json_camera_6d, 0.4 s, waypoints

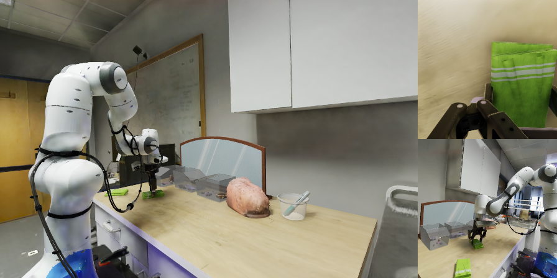R -304 295 1098, 3 100 6, -38 -4 92, 64. Camera 352, -3 -100 -4
{"arm": {"position": [-0.304, 0.295, 1.098], "rotation": [-0.923, 0.048, -0.382, -0.384, -0.044, 0.922], "gripper": 0.064}}

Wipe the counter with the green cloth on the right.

{"arm": {"position": [-0.327, 0.299, 1.178], "rotation": [-0.933, 0.031, -0.359, -0.359, -0.009, 0.933], "gripper": 0.054}}
